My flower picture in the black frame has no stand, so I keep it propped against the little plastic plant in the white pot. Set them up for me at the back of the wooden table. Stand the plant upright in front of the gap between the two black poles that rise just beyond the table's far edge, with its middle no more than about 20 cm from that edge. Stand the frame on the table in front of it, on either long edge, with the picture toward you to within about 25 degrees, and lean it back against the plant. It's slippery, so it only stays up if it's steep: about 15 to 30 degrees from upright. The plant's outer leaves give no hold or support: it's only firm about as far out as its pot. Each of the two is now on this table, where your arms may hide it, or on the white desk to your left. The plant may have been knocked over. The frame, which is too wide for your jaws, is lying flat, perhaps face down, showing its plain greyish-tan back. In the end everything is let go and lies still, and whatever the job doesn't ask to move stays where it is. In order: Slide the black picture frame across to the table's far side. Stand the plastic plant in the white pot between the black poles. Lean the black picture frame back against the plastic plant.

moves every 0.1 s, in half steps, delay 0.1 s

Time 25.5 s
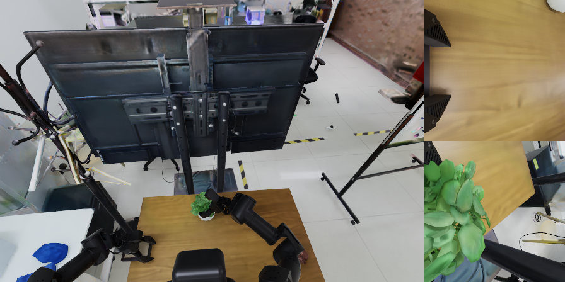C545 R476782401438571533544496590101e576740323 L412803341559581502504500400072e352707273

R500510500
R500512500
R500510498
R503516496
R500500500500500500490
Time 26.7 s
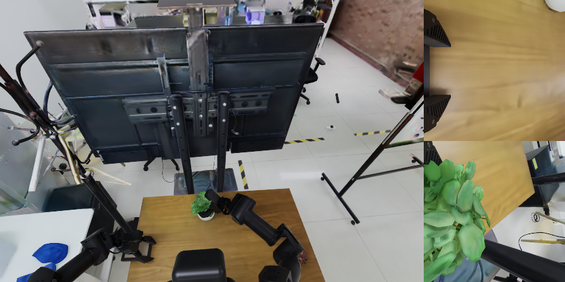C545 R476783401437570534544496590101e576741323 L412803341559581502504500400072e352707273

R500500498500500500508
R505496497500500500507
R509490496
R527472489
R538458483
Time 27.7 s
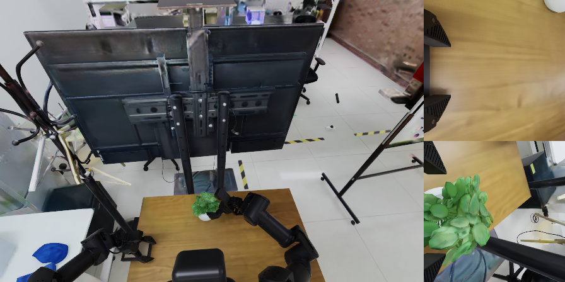C545 R490768393437570533543497590108e588735318 L412803341559581502504500400072e352707273

R574472496
R568484497
R543490498
R533496500
R531496498
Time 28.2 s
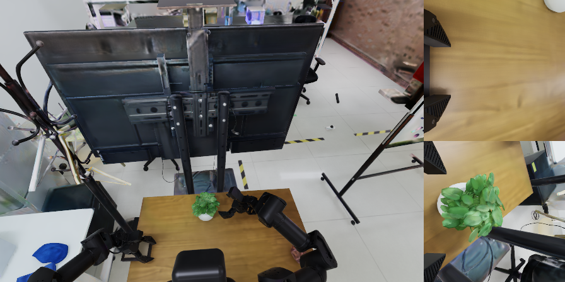C545 R505762392437570534544496590108e600727310 L412803341559581502504500400072e352707273

R536496501
R530496502
R524498501
R520498500
R516498501
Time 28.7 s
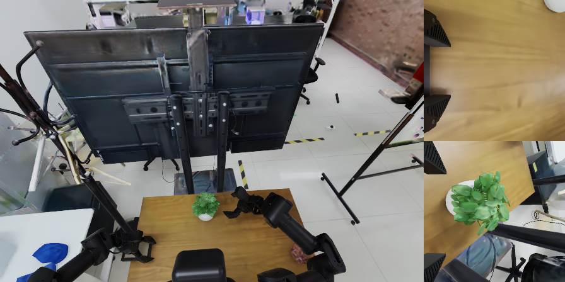C545 R513761391437570534543496590108e604723306 L412803341559581502504500400072e352707273

R516498501
R516498501
R516498501
R510498500
R504498501
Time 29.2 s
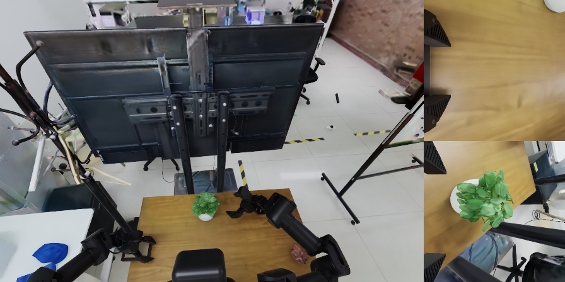C545 R516761392437570534544496590108e606722304 L412803341559581502504500400072e352706273

hold
hold
L502466500
L502434500
L493430503512500502500
L487446495520502504500
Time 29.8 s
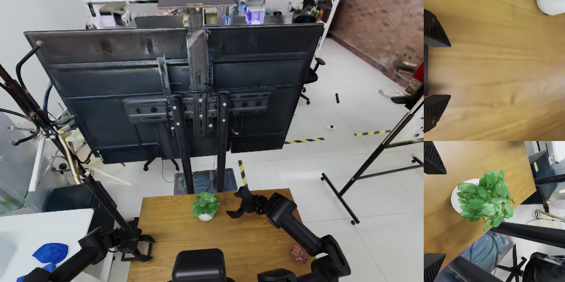C545 R516761392437570534544496590108e606721304 L412796341559581503505501400072e351701271

L472468485526502505500
L461484480533502506500
L455494471533502506500
L457496469533500506500
L457496469533500506500
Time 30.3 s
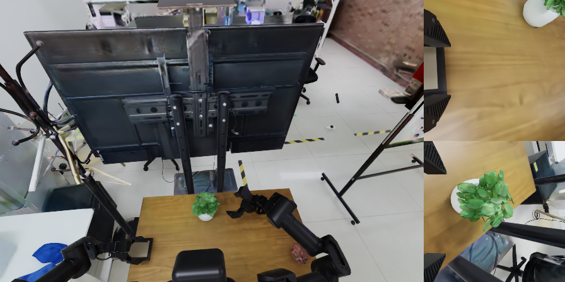C545 R516761392437570534544496590108e606721304 L402788338554579530502534406072e352686259

L459494470531500506500
L454494473533500506500
L450494474533500506500
L450494476533500506500
L451494479535500507500
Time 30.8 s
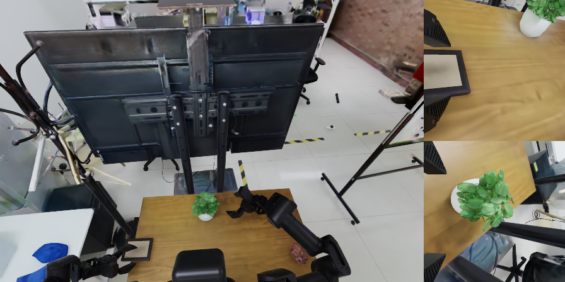C545 R516761392437570534544496590108e606721304 L392786332551569551499560420072e354678252

L451492479535498507500
L452492477533498506500
L452492477533500506500
L449492478535498507500
L447494478535498507500
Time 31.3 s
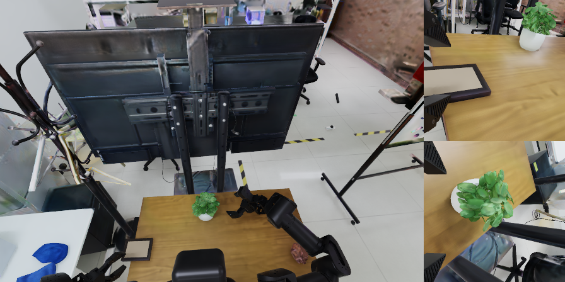C545 R516761392437570534544496590108e606721304 L380783326548549573494585448072e356678247

L450494476535500509500
L455500481533500508500
L461506482529500506500
L470528486522500504500
L478546490514498503500
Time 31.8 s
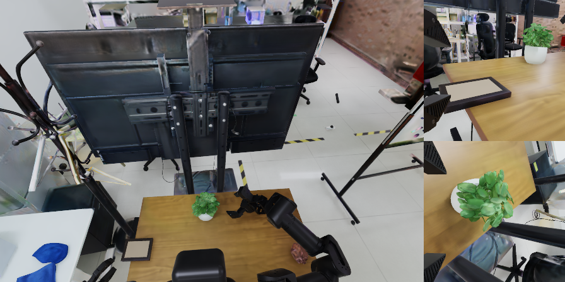C545 R516761392437570534544496590108e606721304 L370782322546530584489595473072e355683246

L491558496506500501500
L496560499
L500552502
L499530496
L499526496
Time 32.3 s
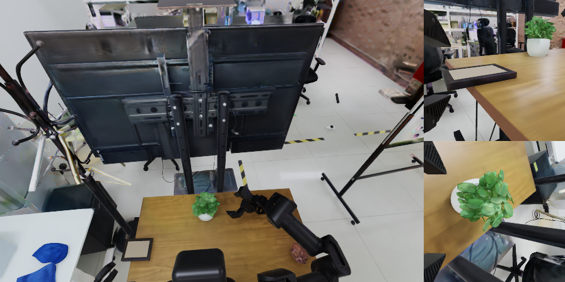C545 R516761392437570534544496590108e606721304 L368794322546526585488597477072e352693254

L498528500
L502528500
L498522498
L498520498
L500518498
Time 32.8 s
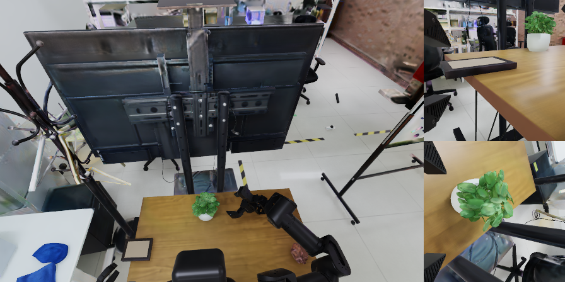C545 R516761392437570534544496590108e606721304 L368800322546526585488597477072e351698257

L500516498
L498516498
L498516500
L500510498
L500504498
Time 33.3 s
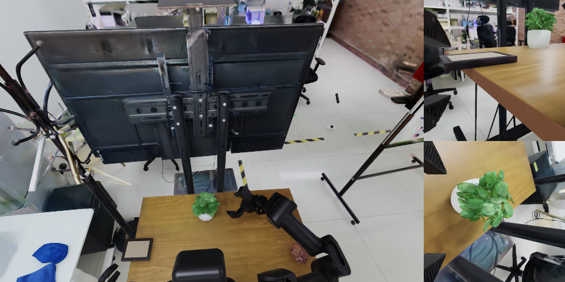C545 R516761392437570534544496590108e606721304 L368803322546526585488597477072e351701259

hold
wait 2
L510500520
L521500541
L530496557
L532494559
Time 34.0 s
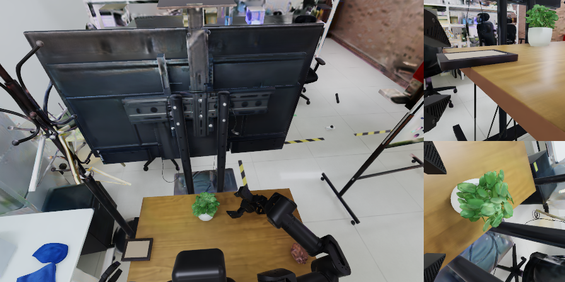C545 R516761392437570534544496590108e606721304 L370804326545527585487596476072e351701260

L529492552
L526488546
L517482530502500498479
L507474518504500499479
L500474508502500500467
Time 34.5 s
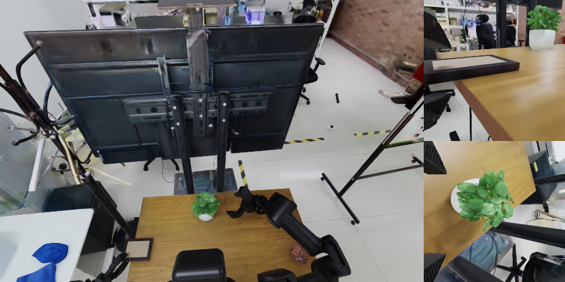C545 R516761392437570534544496590108e606721304 L376802336545526585488597477056e351700260

L503472507500500500477
L504470509502500500469
L504470509502500500478
L504472509502502500469
L502472509502502500478
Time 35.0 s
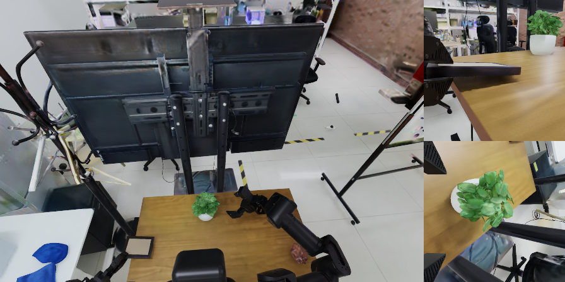C545 R516761392437570534544496590108e606721304 L376796337545526585488597477019e351697257

L501484506500500500484
L502494502500500500485
L501496504500500500485
L501496504
L501496504
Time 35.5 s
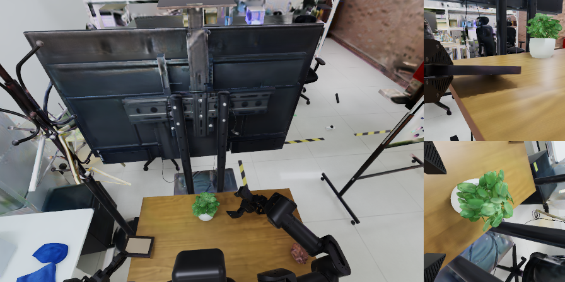C545 R516761392437570534544496590108e606721304 L376794337546526585488596477015e352695256

L502496502
L502496502
hold
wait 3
L495466493
L492432486
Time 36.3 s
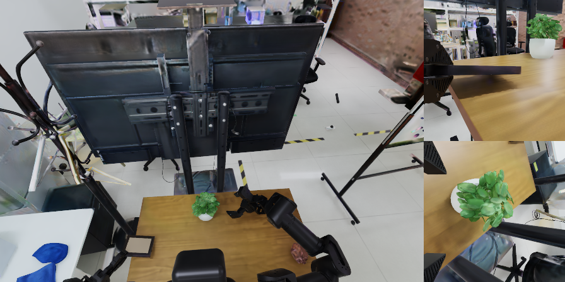C545 R516761392437570534544496590108e606721304 L376792337546526585488596477015e352693255

L506424491496500499490
L527434499492500499490
L551452510486498497490
L567472513480498496490
L569478513481500494490
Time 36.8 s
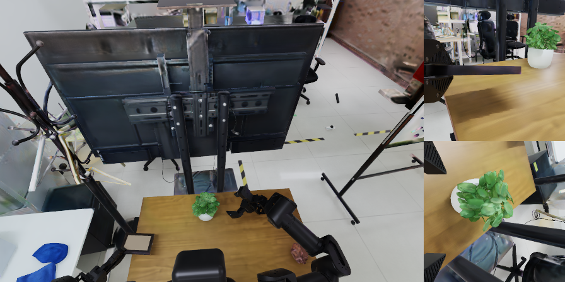C545 R516761392437570534544496590108e606721304 L382778337544534583488594468015e355681245

L566482515480500496490
L570486515478500498490
L576486517478500496490
L551490510486500497490
L551490510486500497490
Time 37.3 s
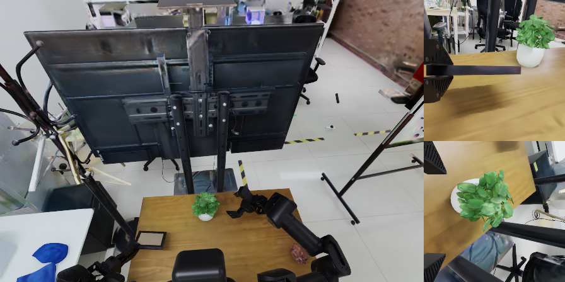C545 R516761392437570534544496590108e606721304 L398775341544548576491587451015e357676244

L559494513478498498490
L578486517478500496490
L551490512489502496490
L551490512487502495490
L556494517474498497490
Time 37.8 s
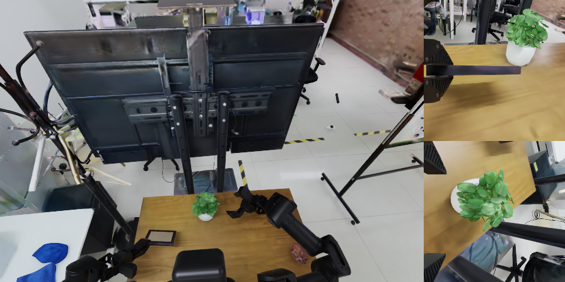C545 R516761392437570534544496590108e606721304 L411773344544559568494577437015e356676246

L570486519478500496490
L569486523478500496490
L569490523472500497490
L555486521480502496490
L555486523478500496490
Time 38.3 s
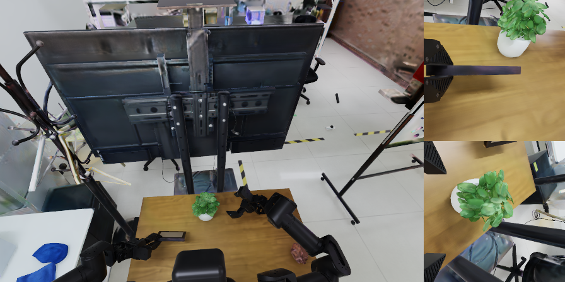C545 R516761392437570534544496590108e606721304 L426772349544573553497560420015e353685256

L560492526468498496490
L573486532466500496490
L566488537466498496490
L562490538467496494490
L562492536464496495490
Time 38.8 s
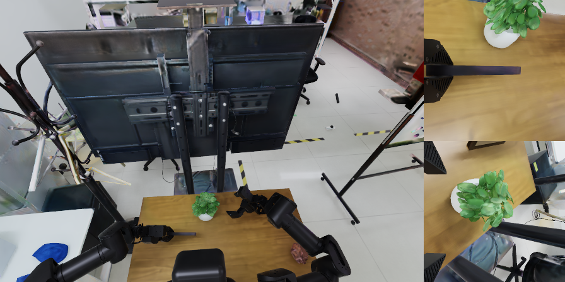C545 R516761392437570534544496590108e606721304 L441771354546584528501531405015e353703278

L562496536464496495490
L562496536465496493490
L561502534462496495490
L561506532462496497490e574538595
L559508532464496497490e575530586
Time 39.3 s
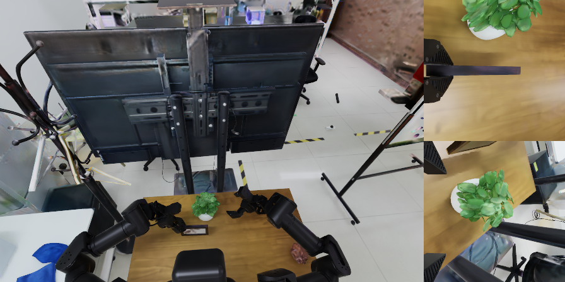C545 R516761392437570534544496590108e606721304 L457771361549587499504497400015e366717306

L559508532464494495490
L544512537470496496490
L534516537476496497490
L519520540486496499490
L510520534492500500490
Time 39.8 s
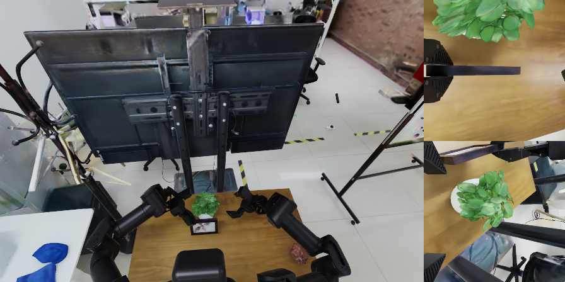C545 R516761392437570534544496590108e606721304 L469774371552583478507471405015e383721323

L503518527
L502516521
L499512516
L499510514
L500510512
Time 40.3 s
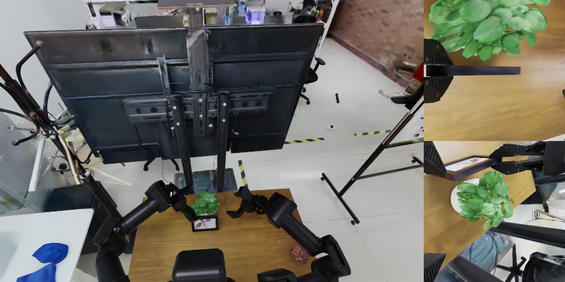C545 R516761392437570534544496590108e606721304 L469777376551583477507469405015e387721326

L502510511
L500510510
L500508508
L501504504
hold
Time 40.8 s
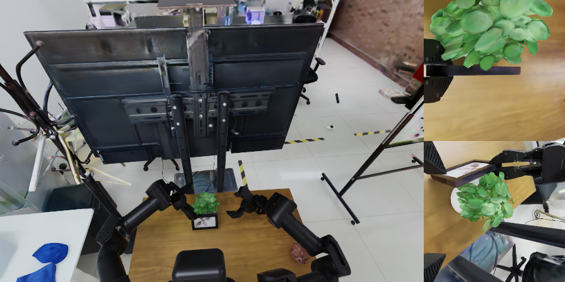C545 R516761392437570534544496590108e606721304 L469779379551583477507469405015e389722327

hold
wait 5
L500506500
L500510498
L501514496
L501516496
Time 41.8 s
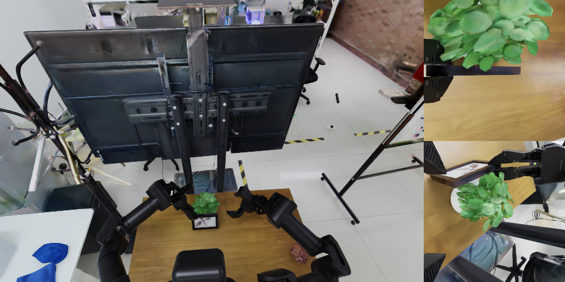C545 R516761392437570534544496590108e606721304 L469780379551583477506469405015e390722327

L499516496
L498516498
L498514498
L498514500
L500514498
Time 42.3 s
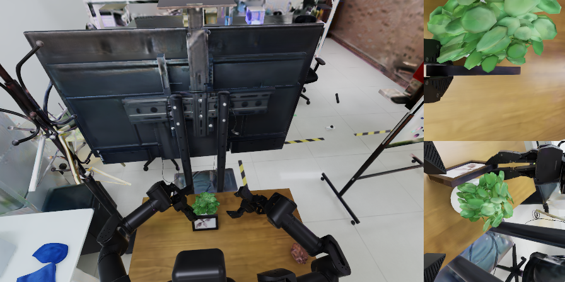C545 R516761392437570534544496590108e606721304 L469782379551582476506469405015e390723327

L500516498
L500500500
hold
hold
hold
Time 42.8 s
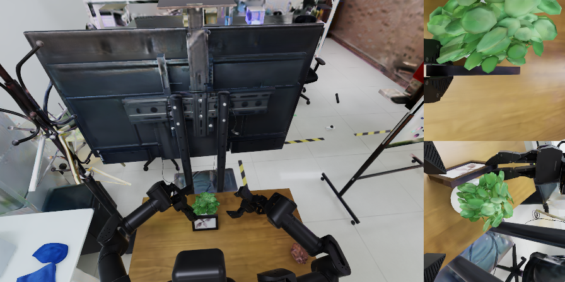C545 R516761392437570534544496590108e606721304 L469782379551582476507469405015e390723327

hold
L500502500500502498517
L500500500500502498517
L498502500500500500524
L498502500500498500515
L500500500500500500512
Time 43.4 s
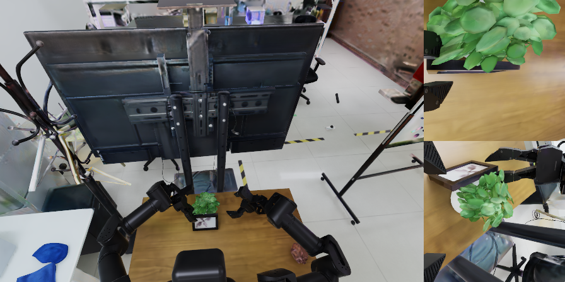C545 R516761392437570534544496590108e606721304 L469782379552582476506469405035e390723327

L500500500500500500506
L493490503
L487480506
L477464512
L475454516
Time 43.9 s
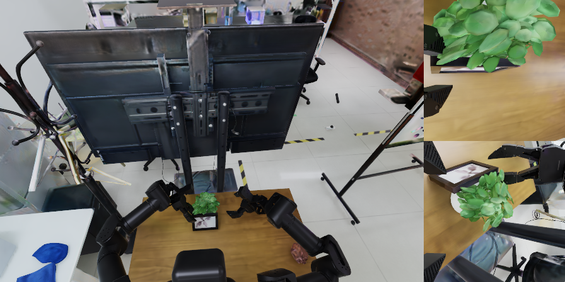C545 R516761392437570534544496590108e606721304 L467780379552582476506469405043e389722327

L466442520
L459434523
L452424528
L448418529
L468448520
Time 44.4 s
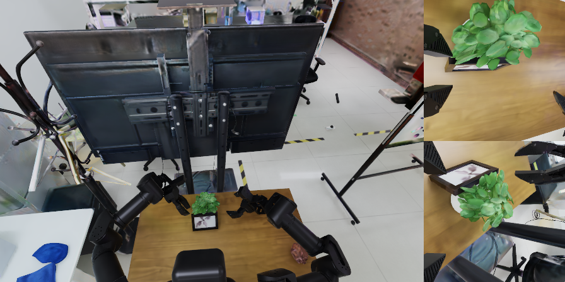C545 R516761392437570534544496590108e606721304 L458764383552582475505468405043e385714328

L490484510
hold
hold
hold
hold
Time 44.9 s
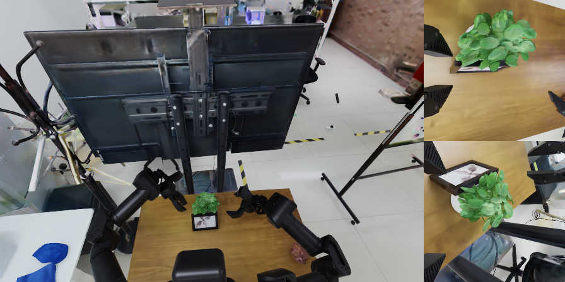C545 R516761392437570534544496590108e606721304 L455760385552582477506469405043e384711328

hold
hold
hold
hold
hold
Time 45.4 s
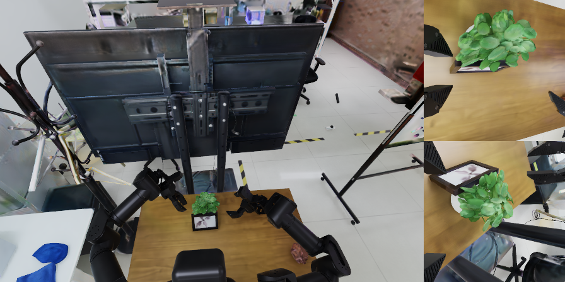C545 R516761392437570534544496590108e606721304 L455760385552582477506469405043e384711328

hold
hold
hold
hold
hold
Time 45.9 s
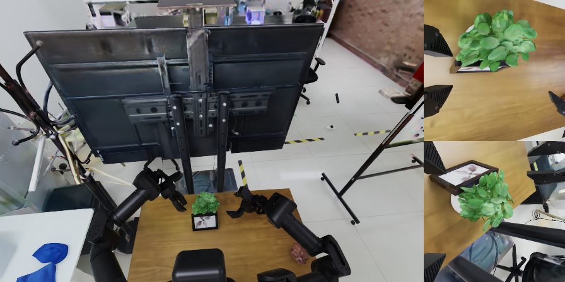C545 R516761392437570534544496590108e606721304 L455760385552582476506469405043e384711328

done
